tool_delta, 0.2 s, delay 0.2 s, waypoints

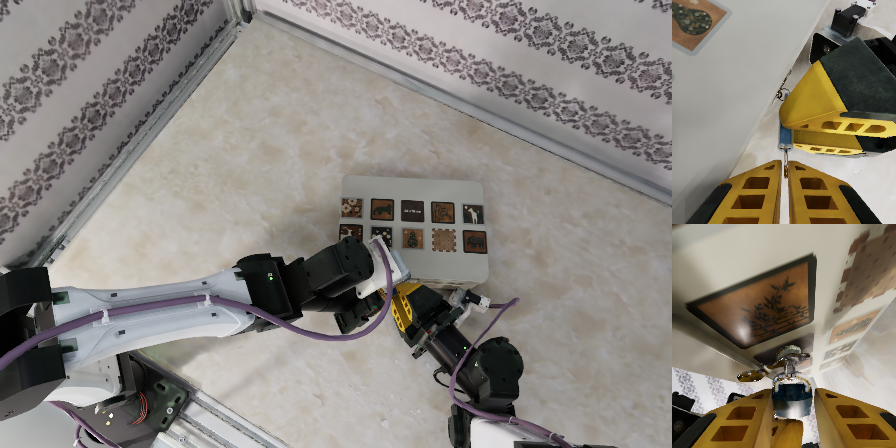R 108 691 129, -61 17 77, -15 94 -32, 23. L 71 680 125, 67 74 9, 38 -23 -90, 1. Camera 752, 1 94 34, 100 -1 0

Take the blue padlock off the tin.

R496499501501497500493 L501500502499500501499
